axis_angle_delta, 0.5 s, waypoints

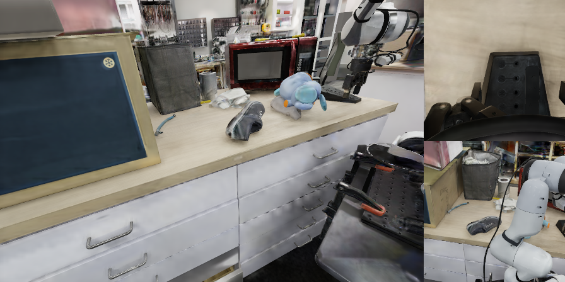R 322 -457 23, 1 0 -100, 25 97 0, 88. Camera 192 565 283, 65 -58 -48, -70 -71 -9

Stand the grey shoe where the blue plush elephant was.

position: 0.1 0.0 9.3; rotation: 0.35 0.93 -0.12 0.9
